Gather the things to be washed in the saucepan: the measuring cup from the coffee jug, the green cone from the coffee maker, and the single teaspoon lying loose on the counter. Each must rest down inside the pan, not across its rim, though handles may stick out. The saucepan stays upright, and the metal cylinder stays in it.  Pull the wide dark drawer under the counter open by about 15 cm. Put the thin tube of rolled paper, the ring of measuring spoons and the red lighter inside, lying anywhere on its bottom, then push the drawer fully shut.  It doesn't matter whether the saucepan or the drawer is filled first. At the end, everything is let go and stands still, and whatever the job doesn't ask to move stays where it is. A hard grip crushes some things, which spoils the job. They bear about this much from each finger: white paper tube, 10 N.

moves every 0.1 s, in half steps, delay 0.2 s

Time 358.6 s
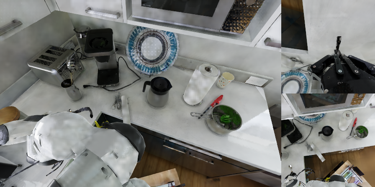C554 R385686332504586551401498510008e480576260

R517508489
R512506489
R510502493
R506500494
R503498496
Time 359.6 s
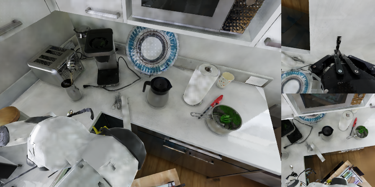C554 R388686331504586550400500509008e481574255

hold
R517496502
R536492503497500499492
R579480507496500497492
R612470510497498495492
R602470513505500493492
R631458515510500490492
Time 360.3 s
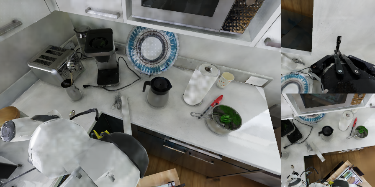C554 R391686331502589546400498509008e481573252

R653452513509498488492
R675444512506498490492
R683440510502496492492
R684444503501496493492
R678454497496494493492
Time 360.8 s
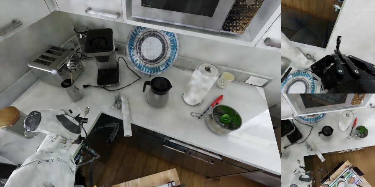C554 R418679335505590543400502508008e477570223

R676460493493494492492
R674466490490492494492
R672468486487492493492
R670468485485492492492
R667468485485494492492
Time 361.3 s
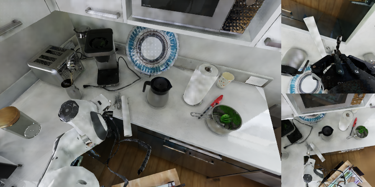C554 R454668339507590543400505506008e484571207

R663468486485494492492
R664470488485492494492
R671470492485492492492
R674470494484492491492
R676466498483492489492
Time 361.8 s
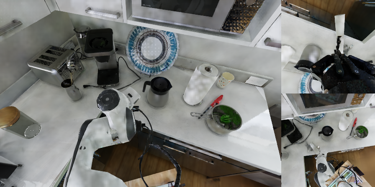C554 R487660340508591540400508503008e490572200

R677464504483490489492
R680466505482490487492
R682470508479488486492
R684474512476488486492
R686478515474486485492
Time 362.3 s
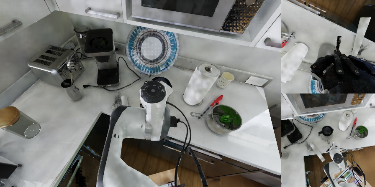C554 R521651339509592537401511498008e493572200

R689482518474486485492
R692486519471484484492
R697488518470482482492
R697496516467478481492
R699502515464476481492
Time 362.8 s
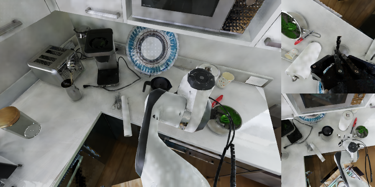C554 R550645340512594533402516490008e497570208

R698516509460472481492
R697528507458468482492
R691548503455464484492
R687562501452460487492
R674574499450458488492
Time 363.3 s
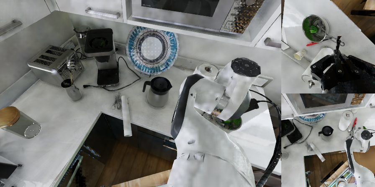C554 R586643339518596523407524471008e504568226

R666578499450458488492
R633568503457466492492
R603556505465472494492
R562536510473484496492
R531520511481490499492
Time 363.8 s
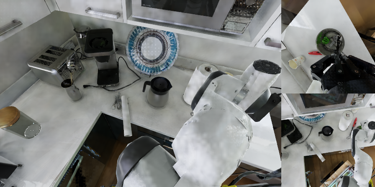C554 R617653335523597507420523444008e512573251

R510510510487496500492
R501506506490498503492
R499508503490500503492
R499510503490500503492
R500512504492500502492
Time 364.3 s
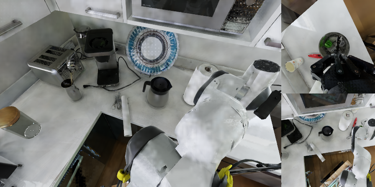C554 R625656336525597502425521437008e516577258

R503510505494500501492
R502508504
hold
hold
R499496498
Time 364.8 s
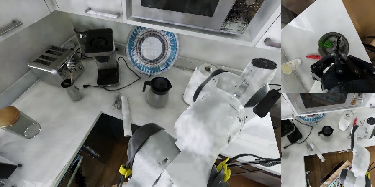C554 R625658337524597498425517436008e516578261

R498496496
R496496497
R495498498
R495498498
R495498498
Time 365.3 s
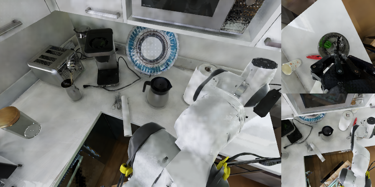C554 R625658337524597498425517436008e517579262

R495498498
R495498498
R501518502
R507538508
R508566507
R512590509
R515606508
R515612508
R514604508
R513592507
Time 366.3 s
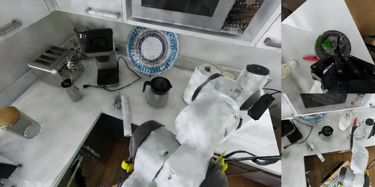C554 R624668337522597497425515436008e517580264

R513574507
R512562505
R512542505
R510528506
R510518506504500495522
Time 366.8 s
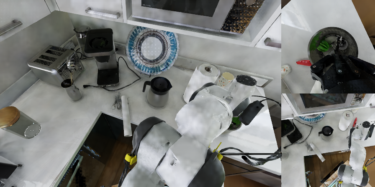C554 R625682337522597496425515436008e519583269

R508514507504500495522
R507512505504500498521
R505510502502500499511
R503506501
hold
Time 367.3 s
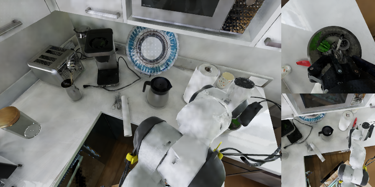C554 R626684338524597498425517436029e520584269

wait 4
R496480500
R491460500
R480424497503504501500
R468390492504508503500
R462392464516530509500
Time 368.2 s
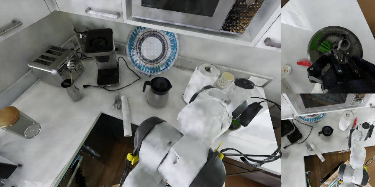C554 R626684338524597499425518436030e520583268

R461406437529550516500
R465440414538566520500
R459470404544572526500
R458494407546576530500
R459506411548576529500
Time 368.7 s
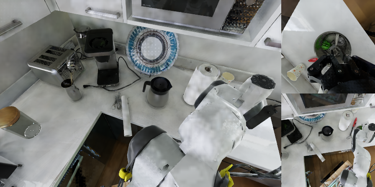C554 R624669335521597508414522454030e517577259

R460516417545576532500
R461522419543576533500
R460526422541576537500
R462532425540576540500
R459536429537574543500
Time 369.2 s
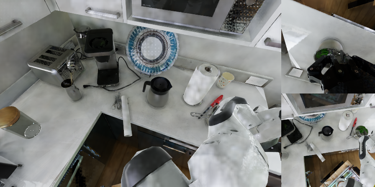C554 R621670318512595528401511504030e514572244

R460542431536574544500
R460546435531572549500
R459550438529572550500
R460552442528570555500
R457554446527568558500
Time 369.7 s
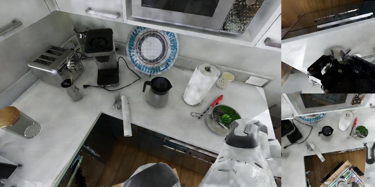C554 R616679303505588547418476553030e513570235

R457554450529564562500
R461556453528562564500
R464560458529560566500
R466562462528558569500
R467568468528556569500
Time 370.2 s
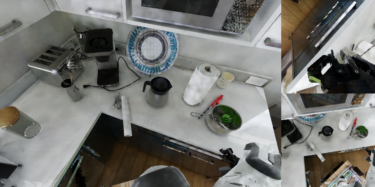C554 R611689292501580561456446572030e514570234

R469574472528556569500
R476584493523542556500
R480592513517530543500
R488586532509516529500
R492578543505506518500
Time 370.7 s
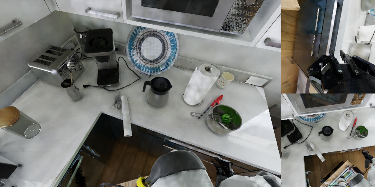C554 R605704284498565576511424565030e523574243

R499548539503498510500
R504522528503496505500
R510502518504496503500
R509490513505496502500
R507486512508496502500
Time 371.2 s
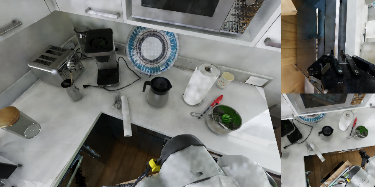C554 R602716288497564576522426563030e531581253

R504488512508498502500
R502492508
R500498504
hold
hold
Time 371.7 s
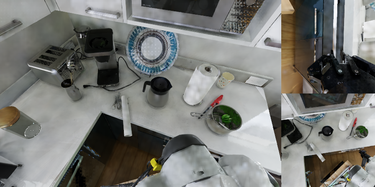C554 R603715289496562578522424561030e531581253

hold
hold
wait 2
R500514516
R497528531
R494542549
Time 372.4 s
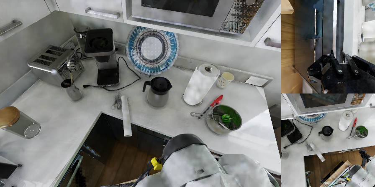C554 R603715290495562579522424561030e532582254

R491554559
R494552551495496498500
R495548541495496498500
R501532522495496498500
R505520509
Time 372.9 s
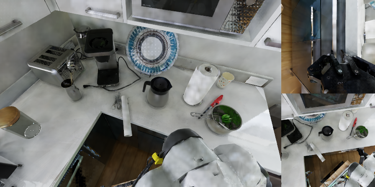C554 R602721298495560580524423560030e534585259

R505510502495500496470
R504504500498500496470
R503502501498500496474
R500502500498500496484
R500502500498500496484
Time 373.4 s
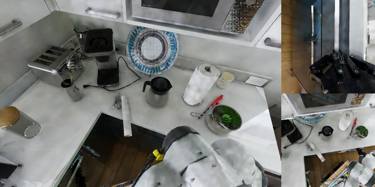C554 R602724300494561579523424561016e535588262

R500502500498500496484
R497502490
R494502481
R488502465
R482502450
R477502433496500497490
R472502419495500498490
R467502406488500502490
R465502398481498506490
R462504393474500507490
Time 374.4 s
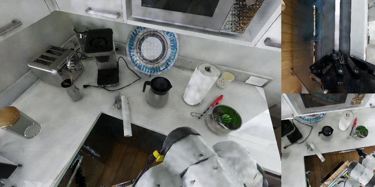C554 R601724297495562579523424561016e535587261

R463504395471500509490
R464504396467502511490
R463504399465502512490
R464504401465504510490
R465504403465504510490
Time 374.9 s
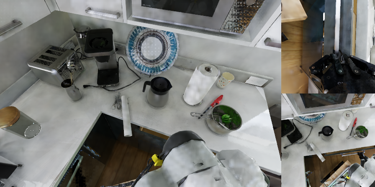C554 R597724284491569572524431569016e532583256

R465506403465504510490
R465506403465502510490
R466506404467502511490
R466506409469502510490
R474506427476504506490
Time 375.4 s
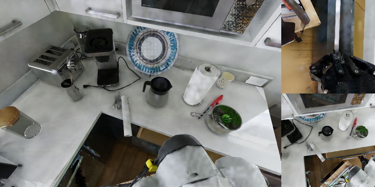C554 R592724271487579560527445579016e528579252

R480506447481504503490
R486506462485504501490
R487506468488502502490
R488506470488502502490
R488506470488502502490
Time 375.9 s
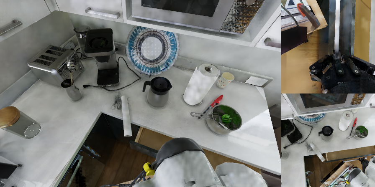C554 R590724265486583554529451582016e526577250

R489506472490502503490
R490506478494502501490
R493506483
R495506491
R498506496
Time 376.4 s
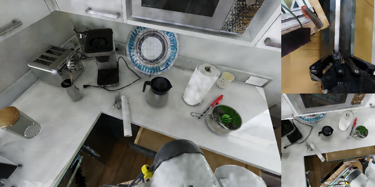C554 R589724262485585551530455584016e525576248

R499506498
R500506500
R500506500
R500506500
R500506500
R500506500
R500506500
R500506500
R500506500
R494506485
R489506472
R484506458
R482506450
R485506460
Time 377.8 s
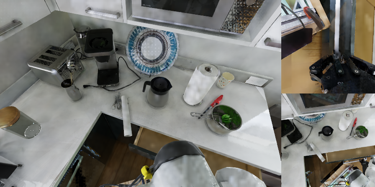C554 R588724260486585550530455584016e525576247

R490506473
R495506487500498500521
R497506495502498499521
R499506498502498499521
R498502508504496500512
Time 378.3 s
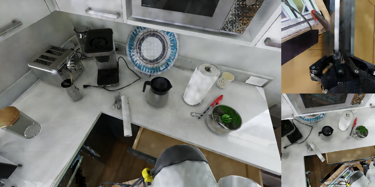C554 R586724255485585550531456584016e524575245

R500498513504496500500
R501496518504496500500
R502496517
R502496512
R505494509
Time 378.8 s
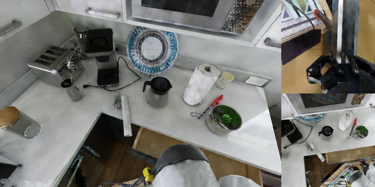C554 R586725253485586548530457585037e525576245

R506494506
R506494506
R505496504
hold
hold
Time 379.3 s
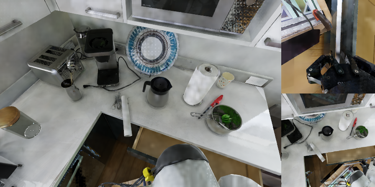C554 R586725254485586549529457585037e525576245

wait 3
R499484494
R496468488
R493442483496500502500
R490418485495502503500
R489378497483504502500
